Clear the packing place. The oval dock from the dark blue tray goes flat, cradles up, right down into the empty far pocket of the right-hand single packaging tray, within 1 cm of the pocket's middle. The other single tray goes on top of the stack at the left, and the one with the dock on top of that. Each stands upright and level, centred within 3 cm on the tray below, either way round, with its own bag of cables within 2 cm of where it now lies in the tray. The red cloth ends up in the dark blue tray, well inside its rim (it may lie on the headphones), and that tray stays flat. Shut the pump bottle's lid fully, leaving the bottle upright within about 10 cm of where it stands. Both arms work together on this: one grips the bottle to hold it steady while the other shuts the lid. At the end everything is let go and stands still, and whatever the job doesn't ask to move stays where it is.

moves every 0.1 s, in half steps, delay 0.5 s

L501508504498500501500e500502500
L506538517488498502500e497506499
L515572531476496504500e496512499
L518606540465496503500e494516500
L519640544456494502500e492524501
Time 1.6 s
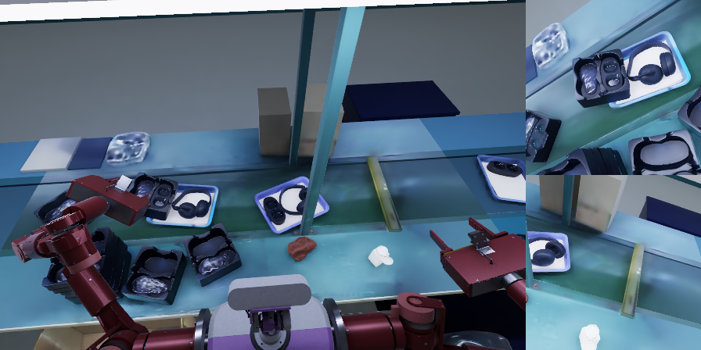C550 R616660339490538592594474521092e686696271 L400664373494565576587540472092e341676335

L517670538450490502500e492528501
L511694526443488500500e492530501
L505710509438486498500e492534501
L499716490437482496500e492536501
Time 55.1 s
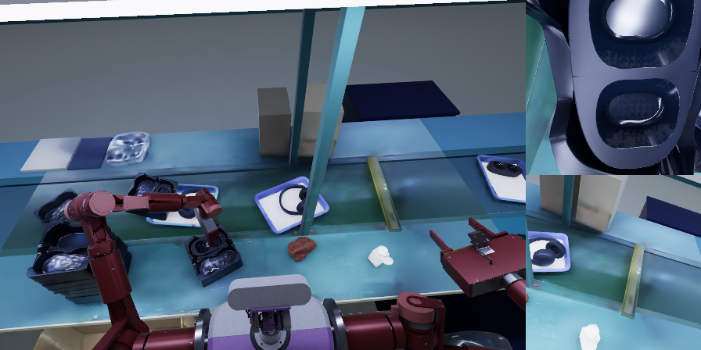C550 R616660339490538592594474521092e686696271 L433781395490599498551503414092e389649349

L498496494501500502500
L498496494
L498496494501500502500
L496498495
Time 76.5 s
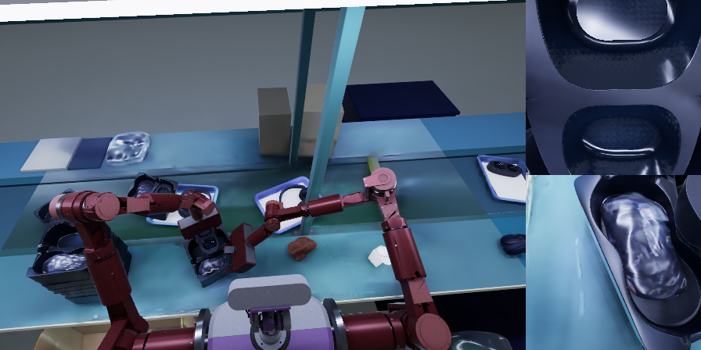C550 R458768362439579492488500599091e588673377 L433776392501600501582498557064e401634338

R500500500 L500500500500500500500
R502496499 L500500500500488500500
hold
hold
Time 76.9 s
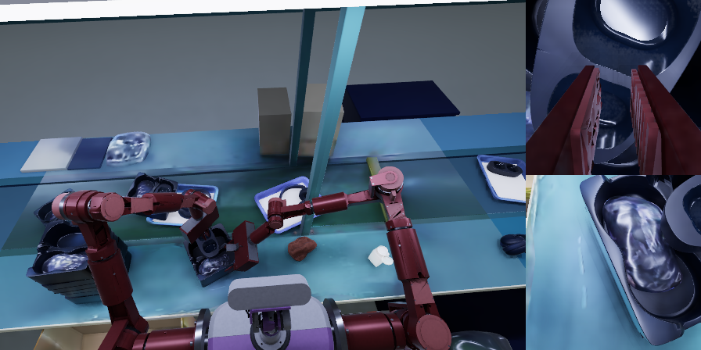C550 R460764362439579492488500599091e591671377 L433776393501600501557498582000e403634337

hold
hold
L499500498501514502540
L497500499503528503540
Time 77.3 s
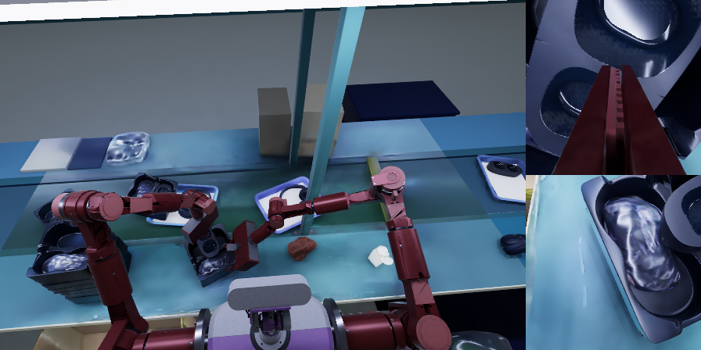C550 R460764362438578492488500599091e591670376 L433776392501600501554499584000e403634337

L497500497504532505540
L499502496504530505540e475506502
L499502496504530505540e473506503
L499500496504532505519
L499500496502532506500
L497502497502530506500
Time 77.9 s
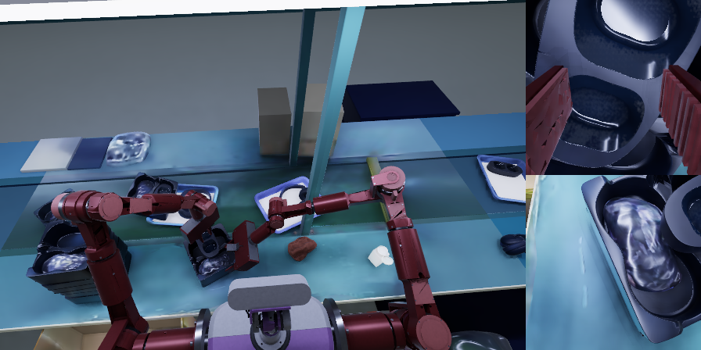C550 R460764362438578492488500599091e591670376 L432777392499600502567499574052e402634337

L497500499503518503500
hold
hold
hold
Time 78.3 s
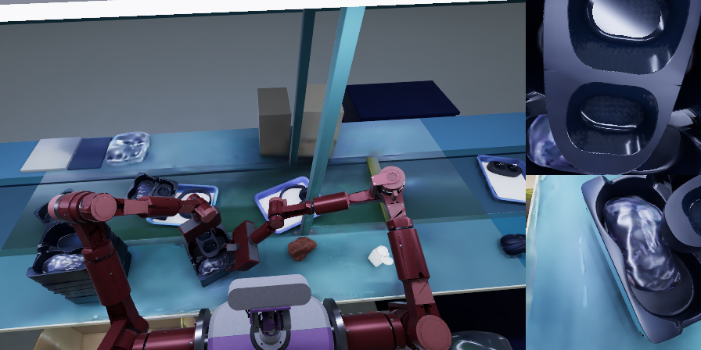C550 R460764362438578492488500599091e591670376 L432776392495600506584501554092e399634337

hold
L500512500497500499500
L501524502
L501520502
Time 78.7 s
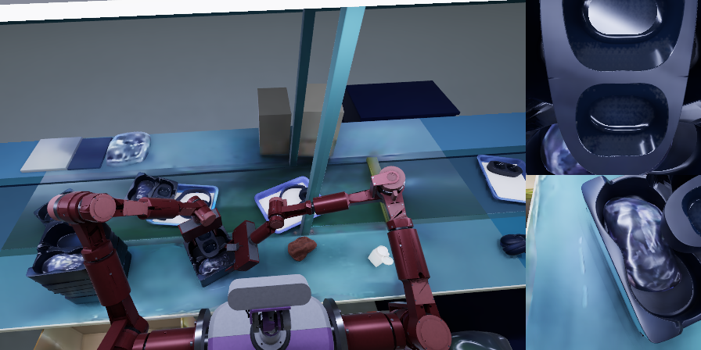C550 R460764362438578492488500599091e591670376 L432777391495600507587501550092e399634337

L501518502
L501522502
L500516500497500499500
L497514499
L500518500e515504507
L500520500e522504507
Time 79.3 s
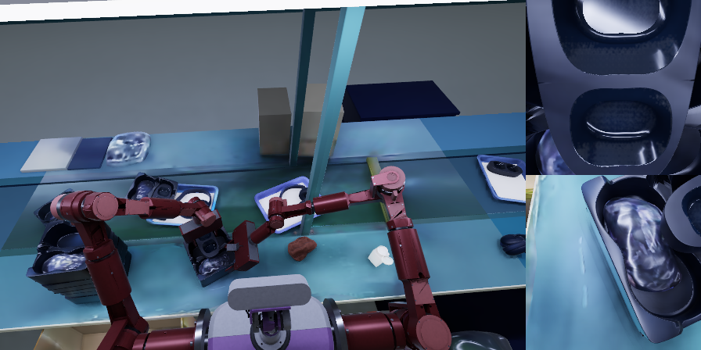C550 R460764362438578492488500599091e591670376 L432780392496600506587501549092e399636339

L500518500
L500510500
L500504500
hold
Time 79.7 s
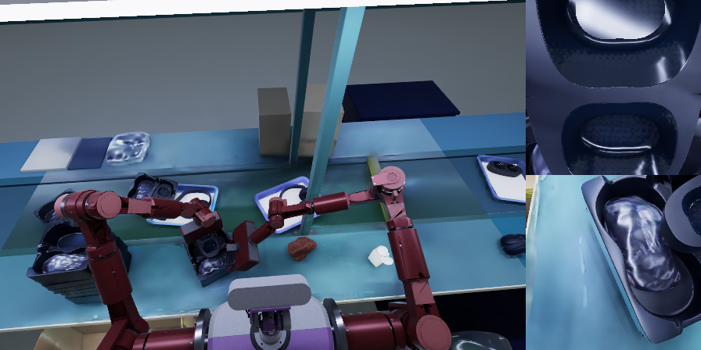C550 R460764362438578492488500599091e591670376 L432784392496600506587501549092e400638341

hold
hold
hold
L500500500500500500460
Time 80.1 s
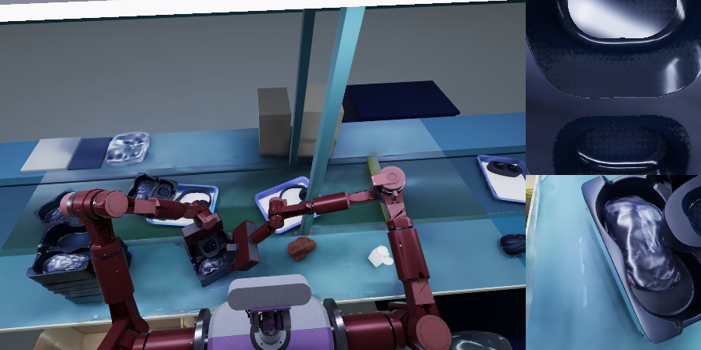C550 R460764362438578492488500599091e591670376 L432786392496600505587501549092e402639342

L500500500500500500460
L500500500500500500460
L500500500500500500460
L500500500500500500460
L500492500
L499482498
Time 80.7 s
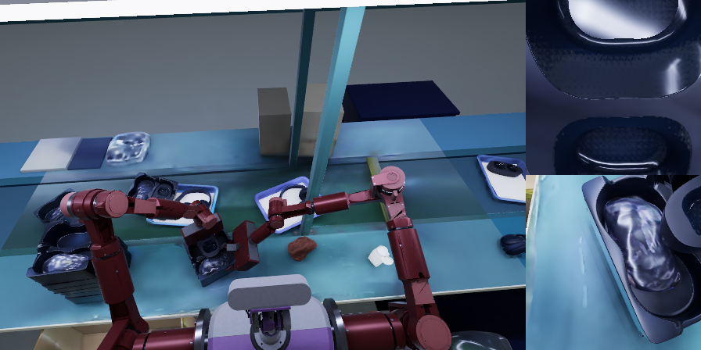C550 R460764362438578492488500599091e591670376 L432786392496600505587501550082e402639342

L502476499497500499490
L504474501494500496490
L504472501492500494490
L506472500491500492490
L504484501496468495490
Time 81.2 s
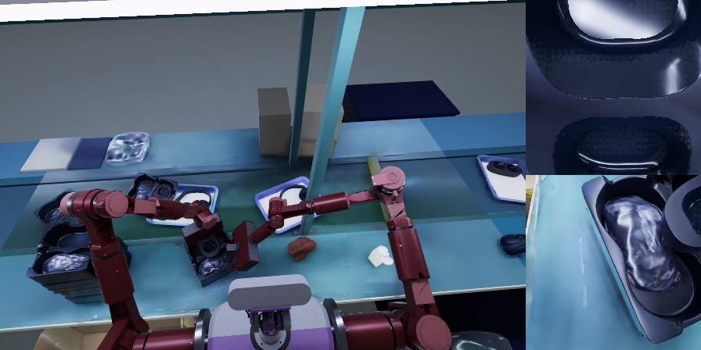C550 R460764362438578492488500599091e591670376 L432785391496600505587501550082e400638342

L501496502499438498490
L501498502500432500490
L500498500500430500490
L500500500501430502490e520494495
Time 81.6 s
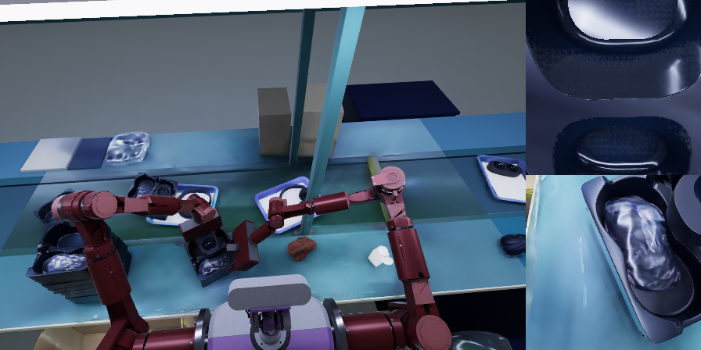C550 R460764362438578492488500599091e591670376 L433779392500600500584500554082e398637340

L499500503501432502490e512496498
L500500500500432500490
L500500500500430500490
L501498502500430500490
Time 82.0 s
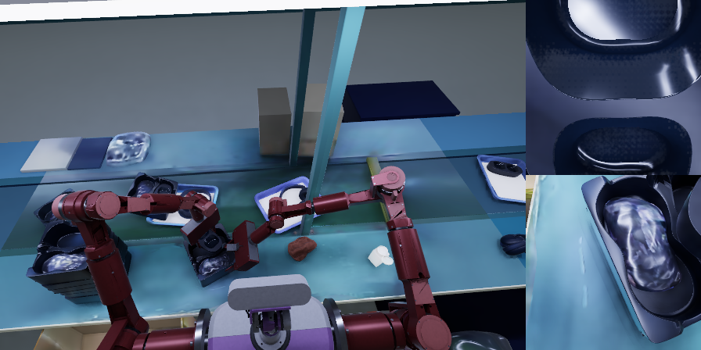C550 R460764362438578492488500599091e591670376 L433779391501600499547500588082e401636339

L500498500500430500490e515496495
L500500500500432500490e509498497
L498500501500432500490
L500500500500462500490
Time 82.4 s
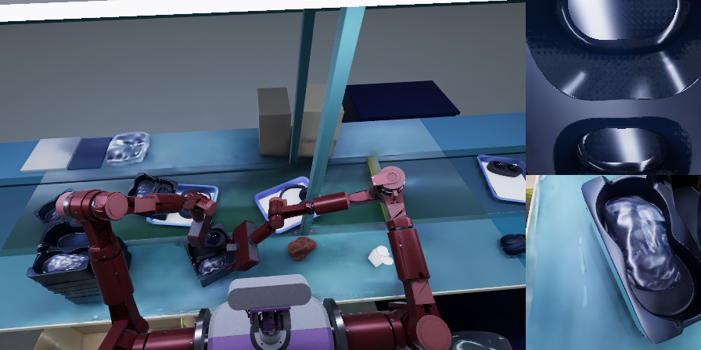C550 R460764362438578492488500599091e591670376 L433779391501600499496501600082e407635338

L501500502500492500490
hold
hold
hold
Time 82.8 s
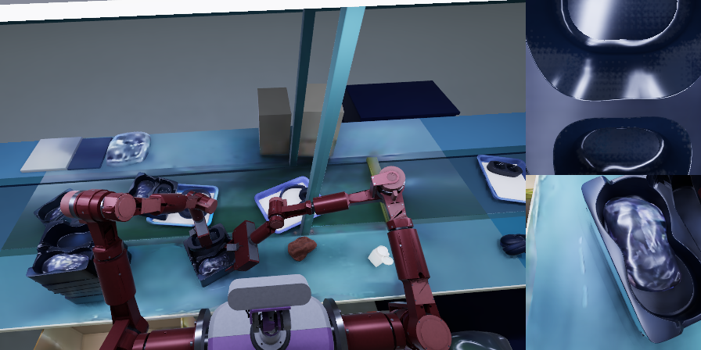C550 R460764362438578492488500599091e591670376 L433779391501600499449501586082e411634337

hold
L500502500
L500504500501502502490
L499504498
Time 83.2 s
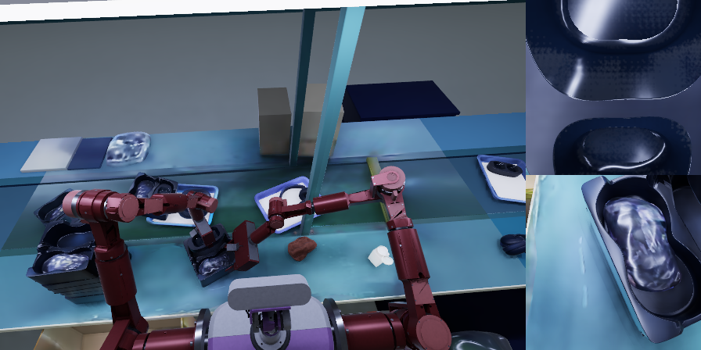C550 R460764362438578492488500599091e591670376 L433779392501600500448501585082e411634337

L500504500e467508509
L498504501e456510513
L499506498501502502490
L500506500
L502506499e482508508
L500504500e477508508
L500506500
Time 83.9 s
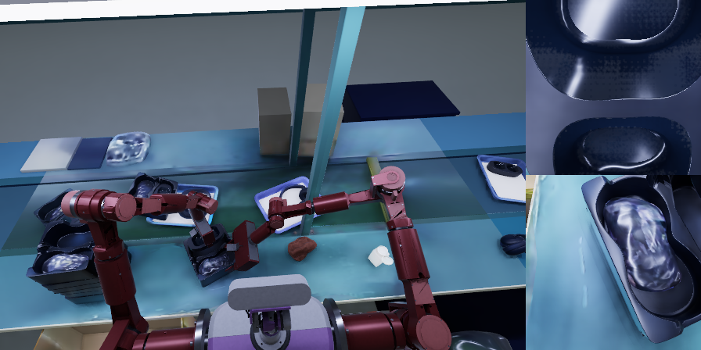C550 R460764362438578492488500599091e591670376 L433779392500600501448499585082e410634338

L500506500499500503490
L499504498
L499504498
L500506500
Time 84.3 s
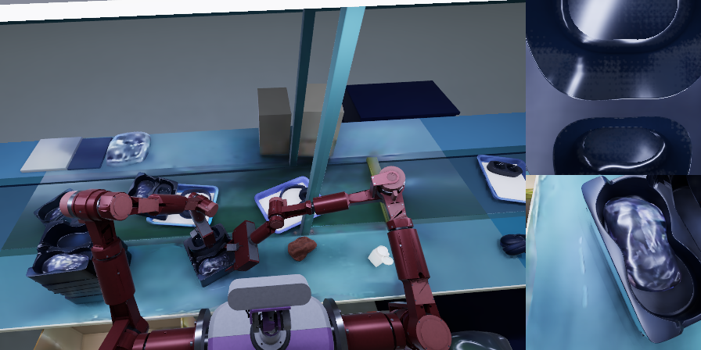C550 R460764362438578492488500599091e591670376 L433780392499600501448499585082e407635339

L500506500
L500506500
L500504500
L500504500
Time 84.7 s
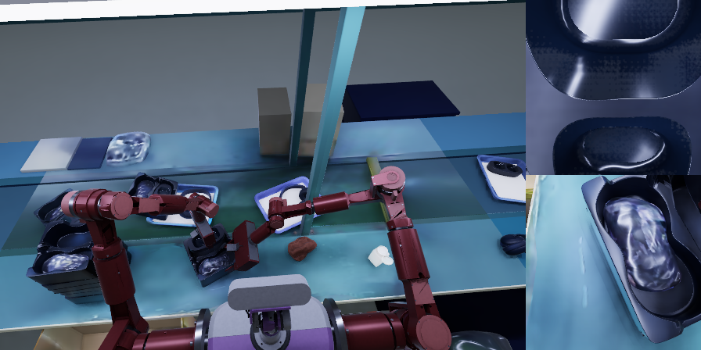C550 R460764362438578492488500599091e591670376 L433781392498600500449499586082e407636340

L500506500
L500506500
L500506500
L500504500
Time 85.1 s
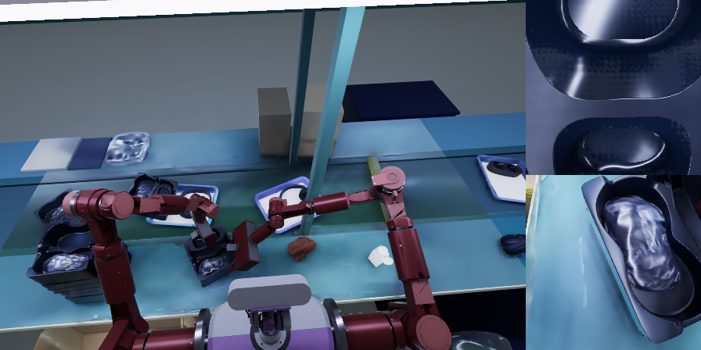C550 R460764362438578492488500599091e591670376 L433782392498600500449499586082e407637340

L500504500
L500506500
L500506500
L500504500
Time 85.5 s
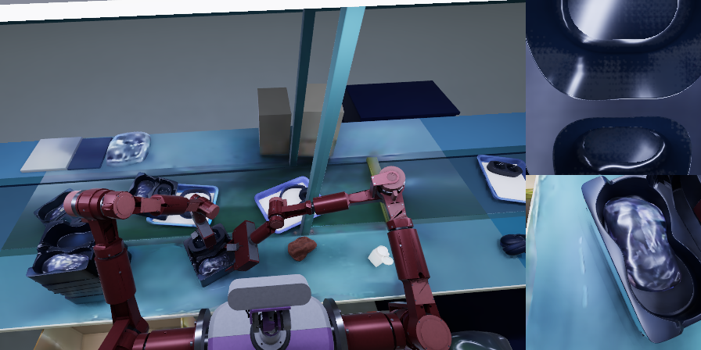C550 R460764362438578492488500599091e591670376 L433783392498600500449499586082e408637341

L500504500
L500506500
L500506500
L500506500
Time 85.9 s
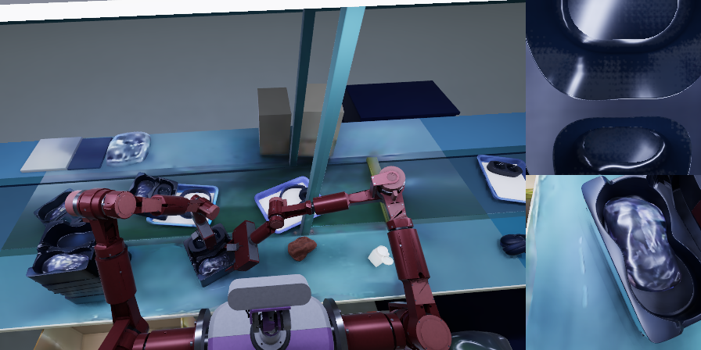C550 R460764362438578492488500599091e591670376 L433784392498600500449499586082e408638341

L500504500
L500504500
L500506500
L500506500
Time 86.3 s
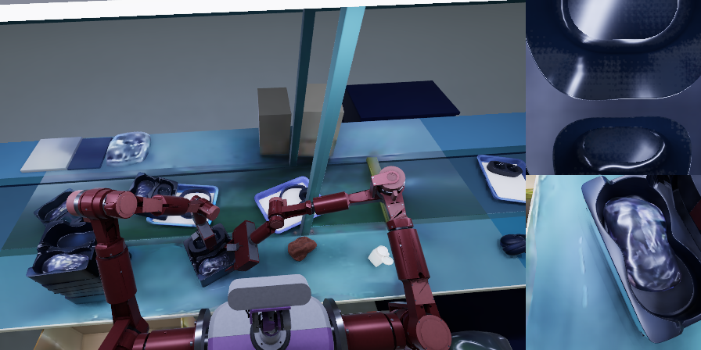C550 R460764362438578492488500599091e591670376 L433785391498600500449499586082e408638342

L500504500
L500506500
L500506500
L500504500
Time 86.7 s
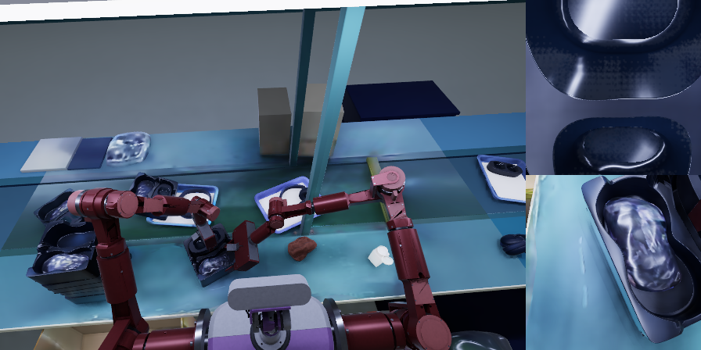C550 R460764362438578492488500599091e591670376 L433786391498600500449499586082e409639342

L500504500
hold
L500504500
L500504500
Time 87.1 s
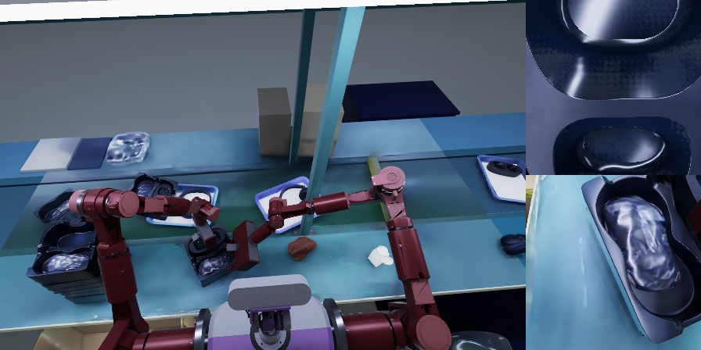C550 R460764362438578492488500599091e591670376 L433787391498600500449499586082e409639343

L500506500
L500506500
L500506500
L500504500
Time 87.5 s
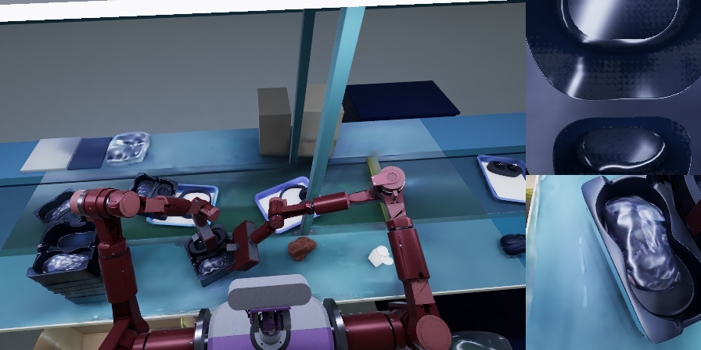C550 R460764362438578492488500599091e591670376 L433788391498600500449499586082e409640343

L500504500
hold
L500504500
L500504500
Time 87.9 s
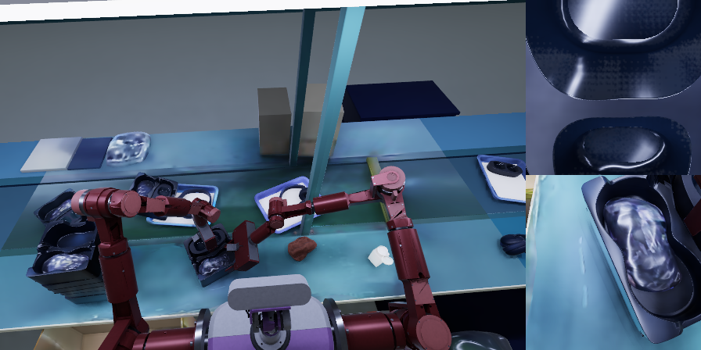C550 R460764362438578492488500599091e591670376 L433789391498600500449499586082e409640344

L500506500
L500506500
L499506498
L500504500
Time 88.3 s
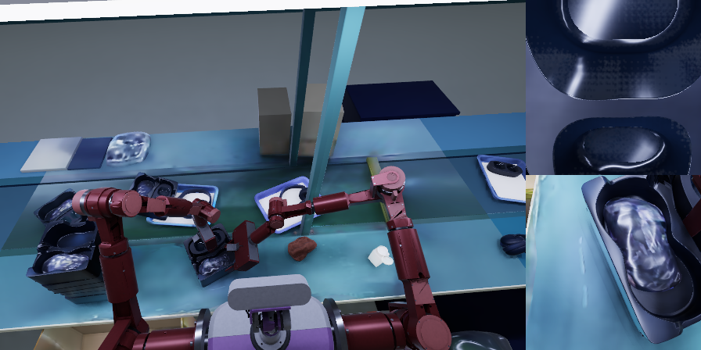C550 R460764362438578492488500599091e591670376 L433790391498600500449499586082e410641344

L500504500
L500506500
L500506500
L500504500
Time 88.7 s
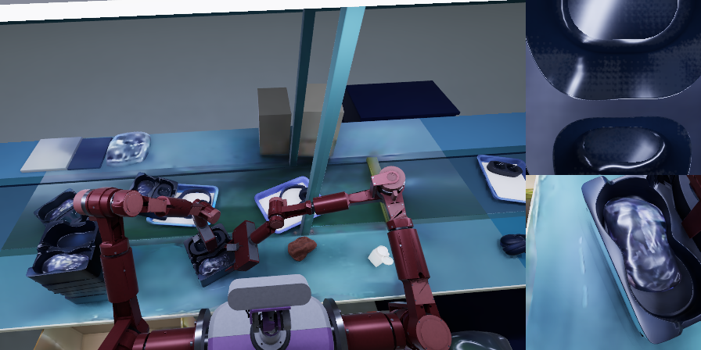C550 R460764362438578492488500599091e591670376 L433791392498600500449499586082e410641345

L500504500
hold
hold
hold
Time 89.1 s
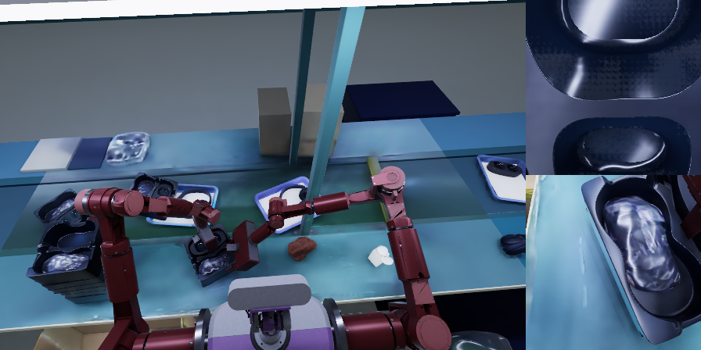C550 R460764362438578492488500599091e591670376 L433792391498600500449499586082e410642345

hold
hold
hold
L500498500
hold
L500498500500500500514
L500500500500500500510
L500500500500500500506
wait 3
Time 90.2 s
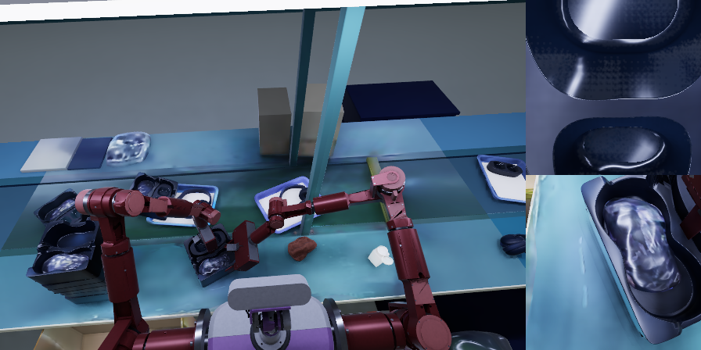C550 R460764362438578492488500599091e591670376 L433792391498600500449499586084e410642345

hold
L500490500
L500478500
L500474500
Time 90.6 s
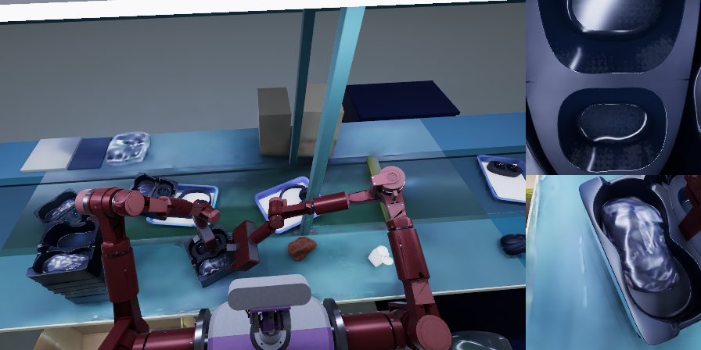C550 R460764362438578492488500599091e591670376 L433792392498600500449499586092e410641345

L500474500
L500484500
L500496500
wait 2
L502504499500500500467
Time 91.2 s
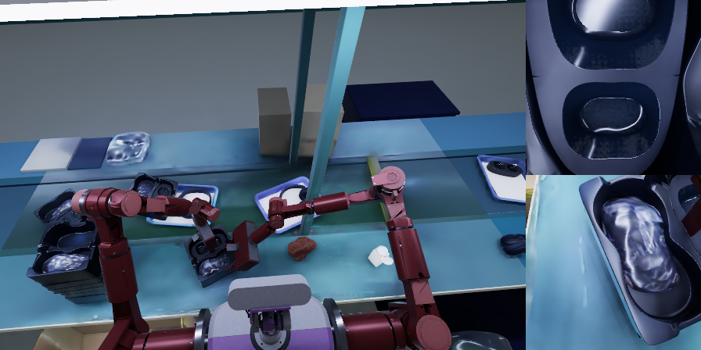C550 R460764362438578492488500599091e591670376 L433788392498600500449499586092e409640344

L501510497499502498467
L501508497499502498487
L501508497
L501510497
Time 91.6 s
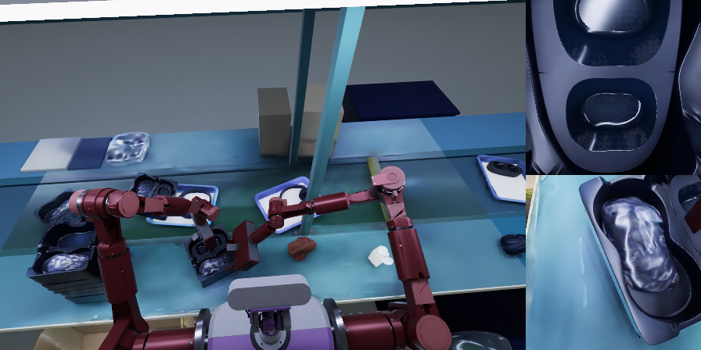C550 R460764362438578492488500599091e591670376 L433787392498600500449499586092e409639343

L501508497501500497500
L501506497e489504504
L499508498
L501508497
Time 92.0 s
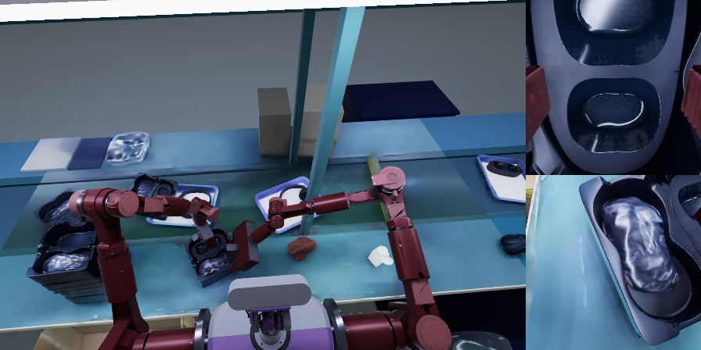C550 R460764362438578492488500599091e591670376 L433788392499600500449499586060e408640343

L502504499
L500504500
L500506500
L500506500
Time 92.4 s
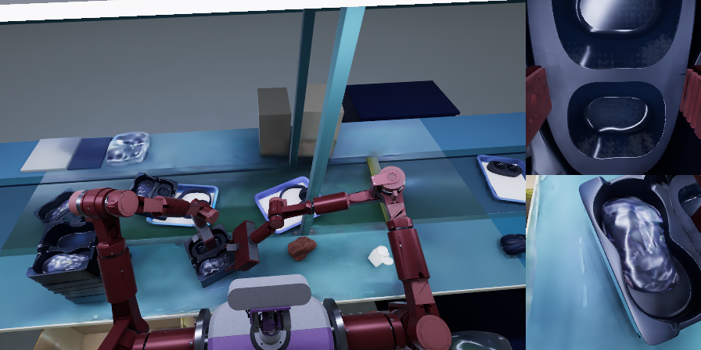C550 R460764362438578492488500599091e591670376 L433790391500600501449499586059e407640344

L500506500
L500506500
L500506500
L500504500
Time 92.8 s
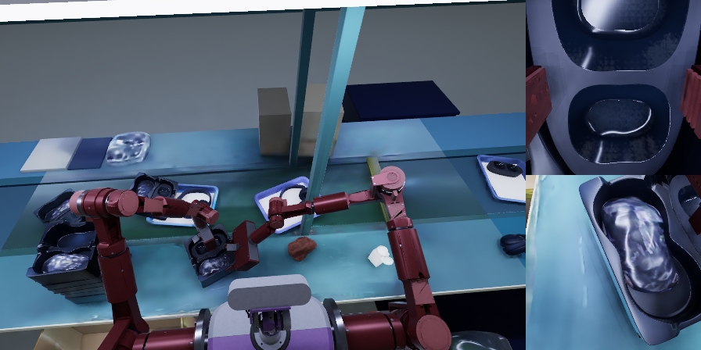C550 R460764362438578492488500599091e591670376 L434791391500600501450499586059e407641345

L500504500
L500504500
L500504500
L500506500
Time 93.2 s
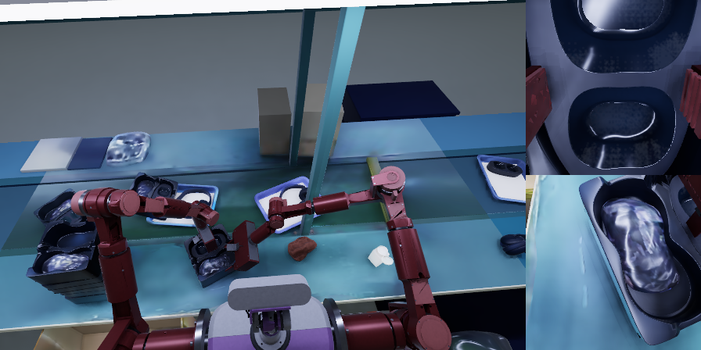C550 R460764362438578492488500599091e591670376 L434792391500600501450499586059e408642345

L500506500
L500506500
hold
hold
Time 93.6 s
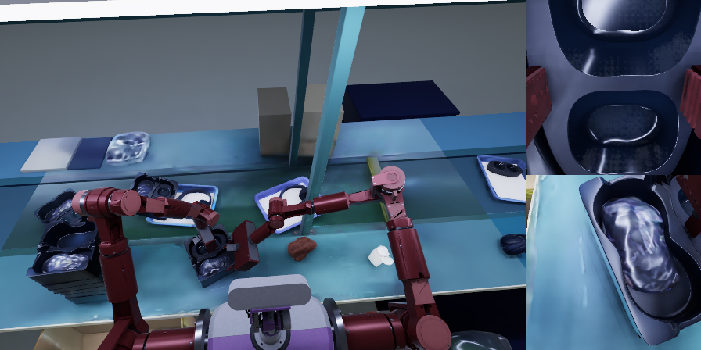C550 R460764362438578492488500599091e591670376 L434793391500600501450499586059e408642346

hold
hold
hold
L500476500
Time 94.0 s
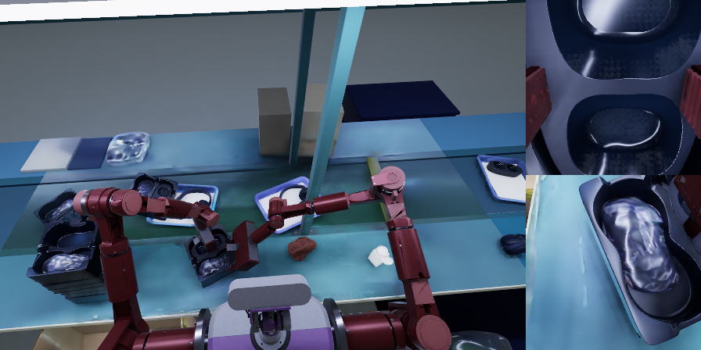C550 R460764362438578492488500599091e591670376 L434793390500600500450500586059e407641345

L500450500
L501440502500506500500
L505440502499510498500
L509444501499520498500
L513446502502528499500
L515446501502532499500
L513446502500532500500
L507470502500518500500
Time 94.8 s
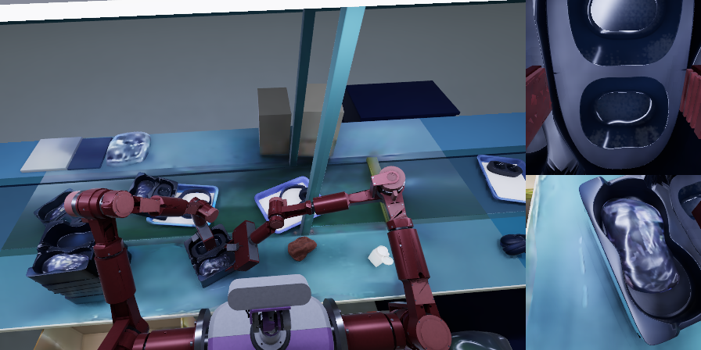C550 R460764362438578492488500599091e591670376 L434782390500600499455501589059e404637341

L503492501e485502501
Le491504503
hold
hold
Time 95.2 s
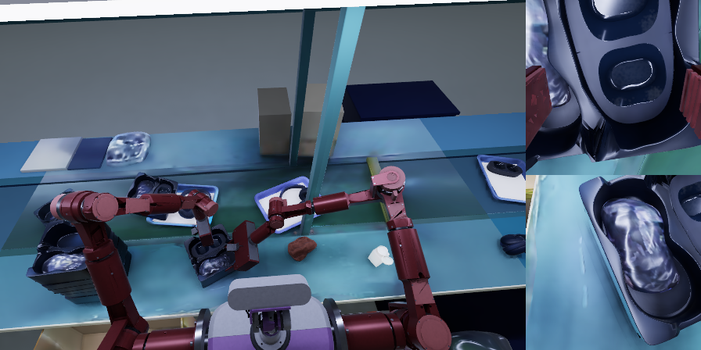C550 R460764362438578492488500599091e591670376 L437771390500600500475500597059e399634337

hold
R509494508499504496500e505490496
R536478526498512488500e518464485
R575452546497524478500e535430467
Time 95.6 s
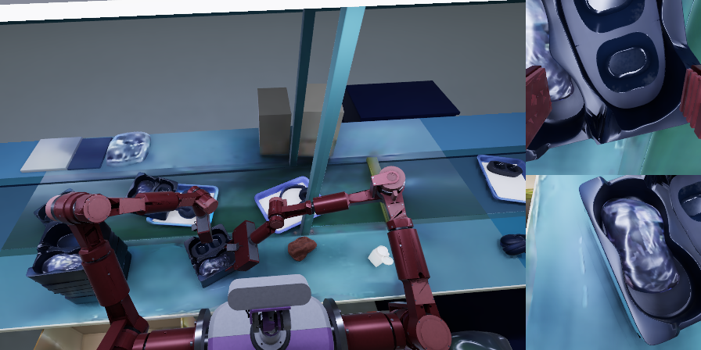C550 R460764362438578492488500599091e591670376 L437770391500600501476499597059e397634336

R608424556497536472500e553402446
R633396554497546467500e565384425
R651372539497552467500e573380403
R659356515498556469500e579384384
R661350487499558471500e579398372
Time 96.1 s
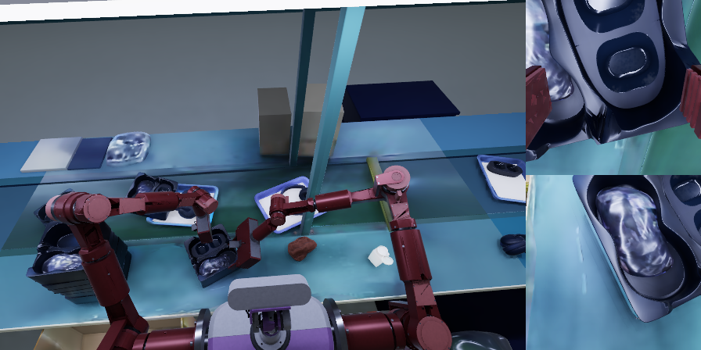C550 R468759367445583496497503600091e596662371 L437770391500600501476499597059e397634336

R652354461498556475500e576416369
R636368445500550481500e571438372
R615392440499540485500e561458388
R586422448501530491500e546474412
